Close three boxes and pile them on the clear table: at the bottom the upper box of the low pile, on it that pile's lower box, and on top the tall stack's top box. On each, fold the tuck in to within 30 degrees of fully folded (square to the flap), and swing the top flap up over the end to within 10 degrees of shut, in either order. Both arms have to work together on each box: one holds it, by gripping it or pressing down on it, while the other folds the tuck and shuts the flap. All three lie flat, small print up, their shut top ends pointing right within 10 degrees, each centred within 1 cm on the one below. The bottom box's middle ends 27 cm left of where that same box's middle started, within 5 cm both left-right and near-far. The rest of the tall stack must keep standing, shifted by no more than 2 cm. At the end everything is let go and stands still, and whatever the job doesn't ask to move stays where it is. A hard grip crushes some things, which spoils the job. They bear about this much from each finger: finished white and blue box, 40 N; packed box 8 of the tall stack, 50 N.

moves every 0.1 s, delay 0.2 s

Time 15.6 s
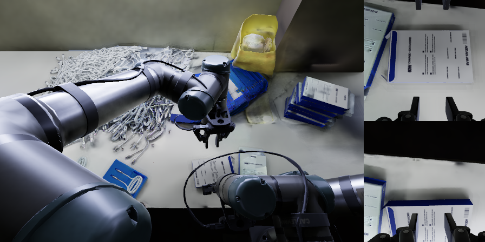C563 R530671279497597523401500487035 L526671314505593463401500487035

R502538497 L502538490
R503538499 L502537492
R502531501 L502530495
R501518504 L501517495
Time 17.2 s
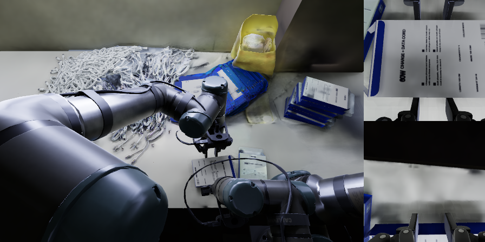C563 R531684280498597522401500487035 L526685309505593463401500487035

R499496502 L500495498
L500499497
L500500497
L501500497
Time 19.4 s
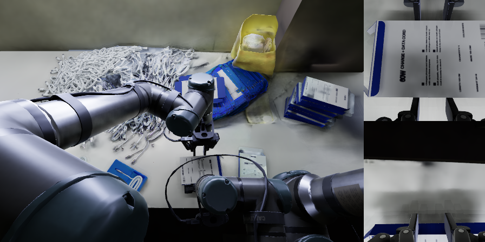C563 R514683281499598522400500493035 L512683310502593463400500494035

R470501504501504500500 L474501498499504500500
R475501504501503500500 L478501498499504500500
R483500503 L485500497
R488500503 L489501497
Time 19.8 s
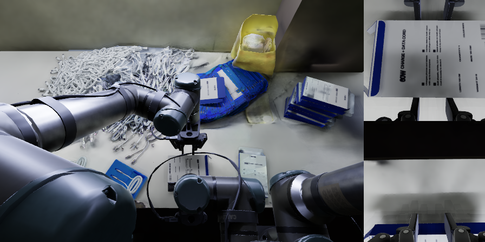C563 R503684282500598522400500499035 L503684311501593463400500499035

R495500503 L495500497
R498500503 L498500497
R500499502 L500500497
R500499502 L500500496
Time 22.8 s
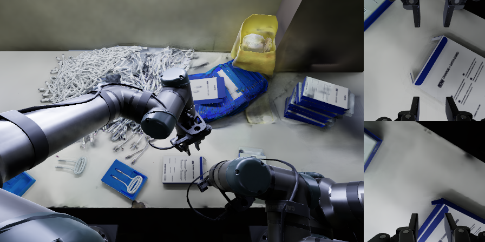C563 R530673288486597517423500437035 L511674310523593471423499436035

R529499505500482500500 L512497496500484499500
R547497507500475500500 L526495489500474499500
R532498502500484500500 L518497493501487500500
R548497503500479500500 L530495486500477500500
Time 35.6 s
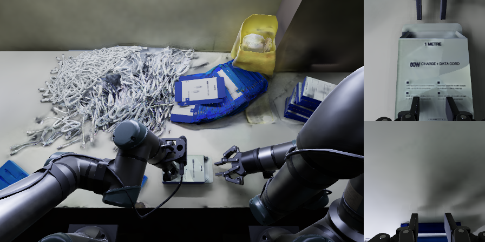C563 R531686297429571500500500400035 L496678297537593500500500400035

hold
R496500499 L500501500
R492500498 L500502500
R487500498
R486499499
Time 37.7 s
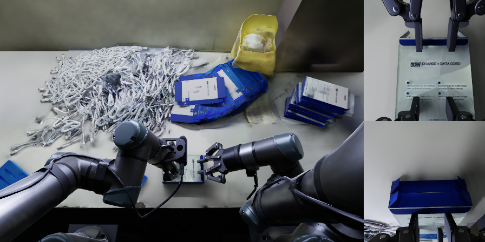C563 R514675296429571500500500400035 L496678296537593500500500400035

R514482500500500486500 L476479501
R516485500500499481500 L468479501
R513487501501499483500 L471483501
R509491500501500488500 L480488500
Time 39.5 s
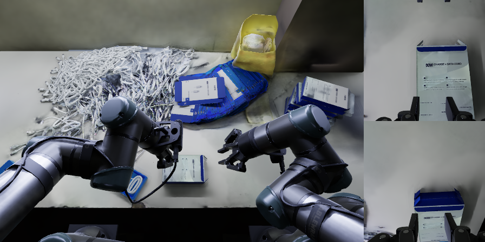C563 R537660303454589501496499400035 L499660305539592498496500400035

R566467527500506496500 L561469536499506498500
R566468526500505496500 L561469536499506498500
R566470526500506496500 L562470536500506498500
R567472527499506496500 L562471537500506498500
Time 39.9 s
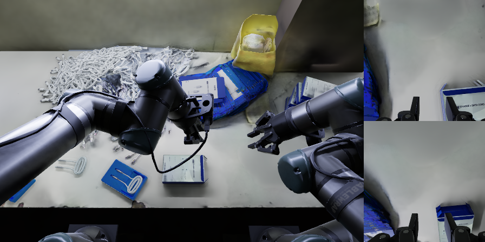C563 R560648313458591505488500401035 L520648319541591495488500401035

R569477528499506496500 L563477537499505498500
R570480528499506495500 L564480538499506498500
R571486528499506495500 L566486539499506498500
R572489528499506495500 L566489539500506498500
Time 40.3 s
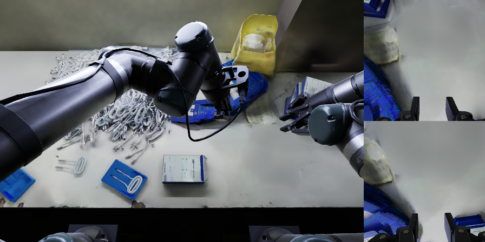C563 R585639323464593507481500402035 L543639333543590491481500402035

R573495529499506496500 L566496539499506498500
R573497529499506496500 L566499539499506498500
R573500529498507496500 L567501540499507498500
R573501528498507495500 L567501540499507498500
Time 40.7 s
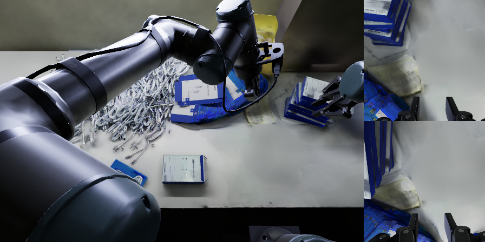C563 R611636334470595509473500404035 L567636348545588487473500404035

R571502527498506495500 L565502539499506498500
R569501527499506496500 L563502537499506498500
R558501523499505497500 L553503531499505499500
R549501519499504497500 L545502526500505499500
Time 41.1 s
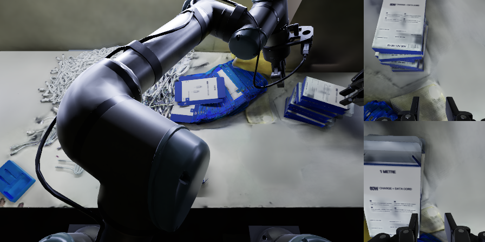C563 R637636345476597509466500406035 L591635363546587483466500406035

R532501512499502498500 L529503517
R522501508499502499500 L520502511
R509501502 L508503504
R504501501 L504502502
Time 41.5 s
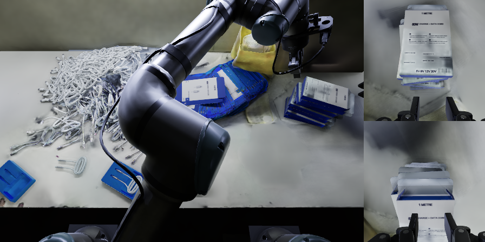C563 R650636351479597509462500408035 L603636371546587481462500408035

L500502500
hold
hold
L500502500
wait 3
R502506500 L503506499
R503511499 L506511498
R505524499 L512523496
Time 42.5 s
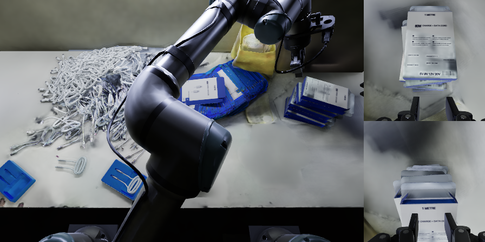C563 R651636351479597509461500408035 L604636371546587481462500408035

R505533498 L517531494499501500500
R503534499 L513535495
R500528499 L508531497
R497519501 L502521499
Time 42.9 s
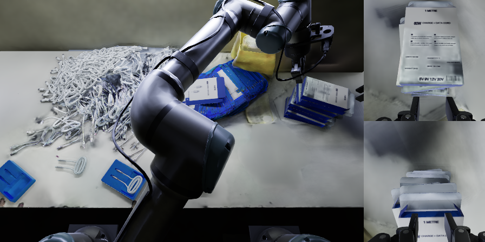C563 R653646351479597509461500408035 L609646370546587480461499408035

R496514501 L501513499
R492506503 L500506500
R490503503 L500503500
R489501504
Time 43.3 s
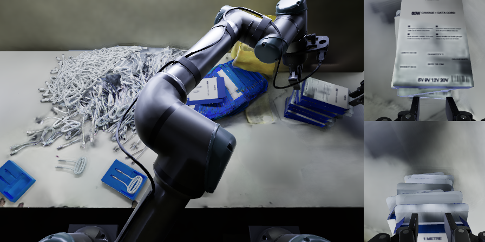C563 R652651351479597509461500408035 L610653369546587480461499408035

R491499504 L500499500
R492499503
R493499502 L500498500
R495499501
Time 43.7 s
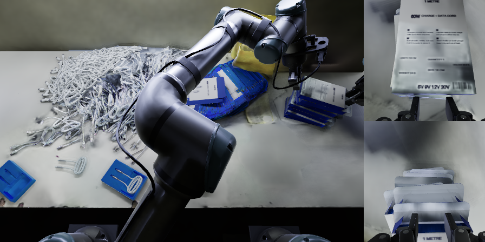C563 R649651353479597509461500408035 L610653369546587480461499408035

R495499502
R496493502 L501493499
R496488501 L501488499
R496483501 L502483499
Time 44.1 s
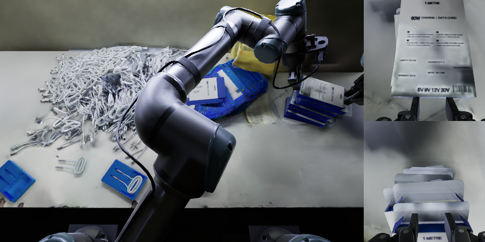C563 R648651353480598508461500408035 L609652370546587480461499408035

R497483501 L502482499
R497489502 L502487499
R497495501 L502494498
R497498501 L502497498
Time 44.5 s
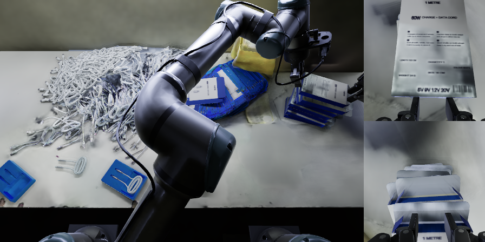C563 R648646353480598508461500408035 L609647370545587480461499408035

R497498501 L502497498
R497499501 L502497498
R497499501 L502497498
R497499501 L502497498
R497499501 L502497498
R497499501 L502497498
R497499501 L502497498
R497499501 L502497498
R497499501 L502497498
R497499501 L502497498
R494499500 L499497497
R491499499 L497497495
R485499496500498500500 L490496492501499500500
R480499494 L485496489501498501500
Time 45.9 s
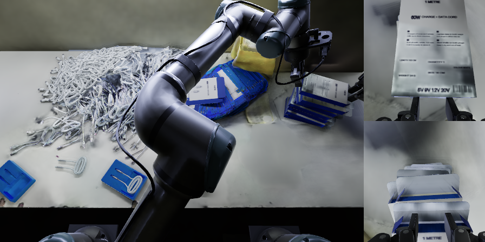C563 R647646353480598508461500408035 L608648369545587480461499408035

R472499490500497500500 L476496484501497502500
R467499487501497501500 L470496481501497502500
R461499484501496501500 L464495477502497502500
R459499483501496501500 L462495476502497502500
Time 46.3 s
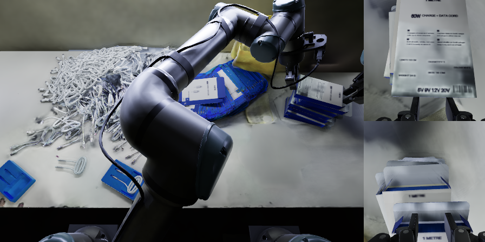C563 R640646349480598508463500407035 L600648365544588482464499407035

R458499483500496501500 L461496476502497502500
R458499483500496500500 L461496476501497502500
R458499483500496500500 L461496476501496502500
R458499483501496500500 L461496476501496503500
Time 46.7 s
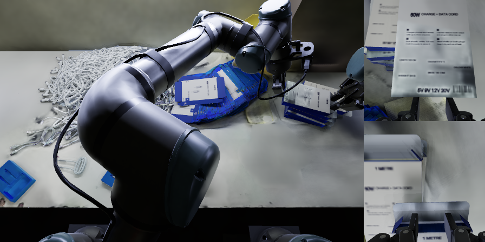C563 R626646342479598507468499405035 L586647356541590486468500405035

R458499483500495501500 L461497476502496503500
R457499483500495501500 L461497476501497503500
R457501482500496501500 L460499475501496502500
R457503482501496501500 L461500475501496501500
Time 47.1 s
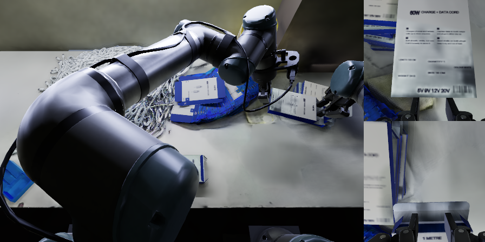C563 R612646336479598505473499404035 L571647347538592489473499404035

R458505482501496501500 L462502475501496501500
R458506483500496501500 L462503476501497501500
R458508483500496501500 L462506476500497500500
R458510483500496501500 L462507477501497500500
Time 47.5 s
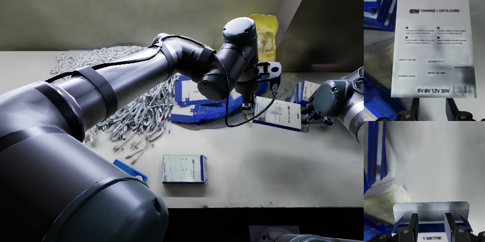C563 R597648329479598505477500403035 L556649338536593491478499402035

R459511483501496500500 L463509476500497499500
R459512483501496500500 L464510477500497499500
R459512483501496501500 L464511476500496499500
R459512483500496501500 L464510476500496499500
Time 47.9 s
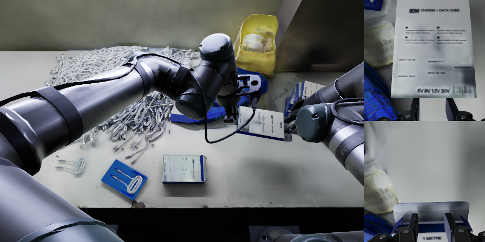C563 R583652322479598504481500402035 L541653330536593493482499402035

R458512483500496501500 L463510476501496499500
R457512483500495501500 L463510477501497499500
R458512483501496501500 L464510477500497499500
R458511483501496501500 L464510477500497499500
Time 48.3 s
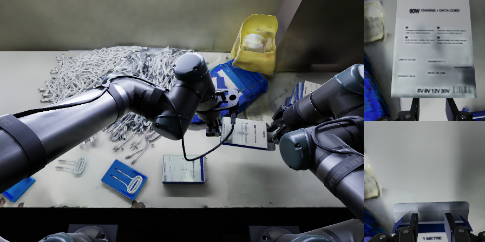C563 R570657316479598503486500401035 L527657321536593495487500401035

R457512483500496501500 L463511477500497499500
R458512482500495501500 L464511476501497499500
R457512482500496501500 L464511477500496499500
R457511482501496501500 L464511477500496499500
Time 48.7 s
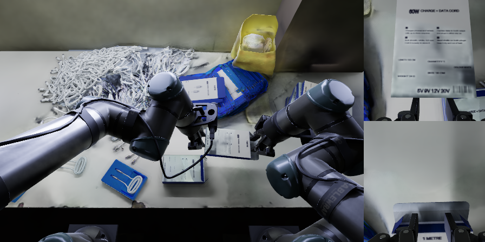C563 R556661309479598501491499400035 L513662313536593496491499400035

R455512483500496501500 L463511477500496499500
R457511483500496501500 L464510477501497499500
R455513482500496500500 L464511479501497500500
R466513484500497500500 L466511480500497500500
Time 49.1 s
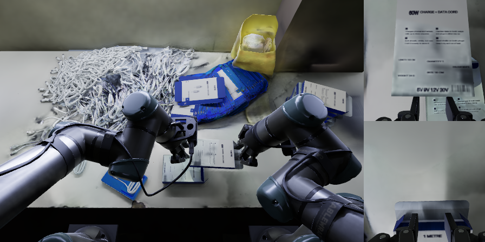C563 R540666303477597501496500400035 L500666304537593498496500400035

R472510486500497500500 L472509483
R477508489 L476507486500498500500
R486506492 L484505491
R491505495500499500500 L489504494
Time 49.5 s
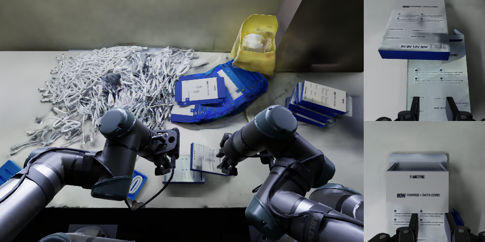C563 R530669298478597500499500400035 L489670298537593499499500400035

R497502497 L496502497
R499501499 L498501499
hold
hold
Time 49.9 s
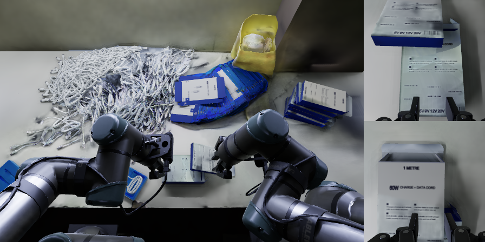C563 R527670297478597500500500400035 L486671296537593500500500400035

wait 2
R506503501 L504500502
R512505503 L508500505
R526512508500502500500 L517501511
R536516511 L524501516500502500500
R543520513500503500500 L528502519500503500500
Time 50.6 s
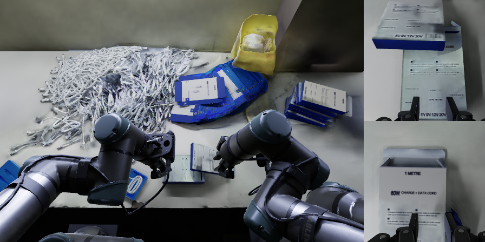C563 R531672298478597500500500400035 L489671298537593500500500400035

R542519513500503500500 L528502519500504500500
R529521509 L524502514
R517522506 L522502508
R505521501 L515501502
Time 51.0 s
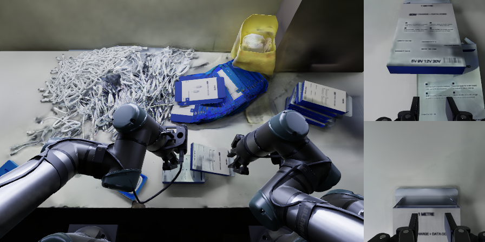C563 R546679303478597501496500400035 L499672305538593498496500400035

R502519501 L510502501
R497513500 L506501500
R495508500 L506501501
R495503500 L505499500
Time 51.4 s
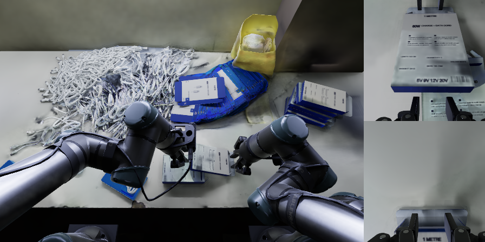C563 R547686303478597501496500400035 L503673305538593498496500400035

R497501500 L504500501
R498500500 L503499500
R498499500 L502499501
R497499500 L502499501
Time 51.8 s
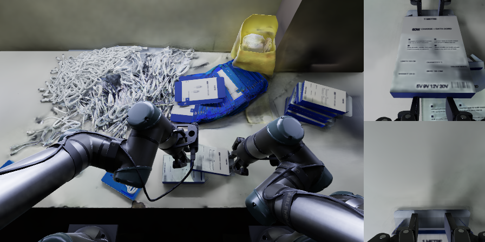C563 R545687303478597501496500400035 L505673305538593498496500400035

R497499500
R497499501 L502500500
R497498501 L502500500
R498496500 L502499500
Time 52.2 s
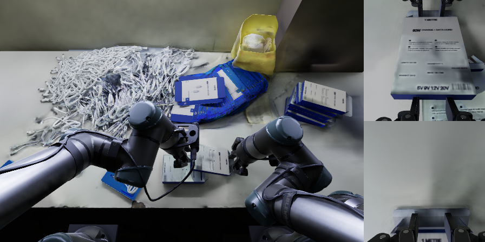C563 R545687303478598501496500400035 L505672305537593498496500400035

R498493500 L502498500
R499489501 L502497500
R499485502 L502496500
R500483502 L502496500
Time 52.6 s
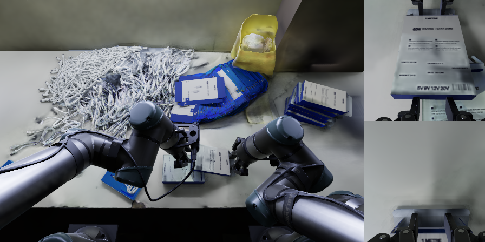C563 R546685303479598501496500400035 L505672305537593498496499400035

R499482501 L502496500
R499482501 L502496500
R499481501 L502497500
R499481502 L502497500
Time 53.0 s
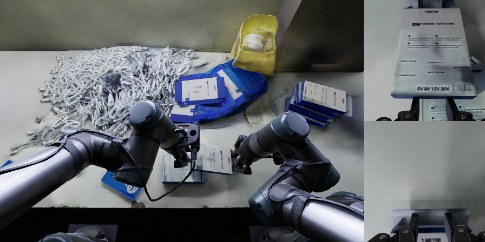C563 R547680303479598501496500400035 L505672305537593498496499400035

R498482502 L502498500
R498482502 L502498500
R497482501 L502498500
R497485501 L502498500
